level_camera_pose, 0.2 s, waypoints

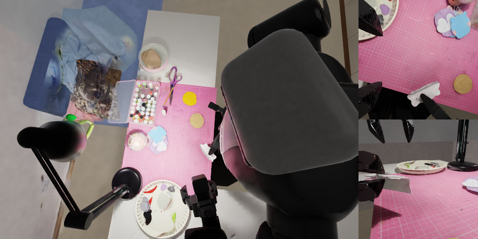R 149 815 -3, -51 31 -80, 16 95 27, 9. L 71 755 -131, -8 94 34, 97 0 23, 84. Camera 882, 0 98 19, 100 0 0
R537704249449531420516595527009 L518689217492594534597500523084

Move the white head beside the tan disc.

R534701249450531419516595527000 L518689217492594534597499523085
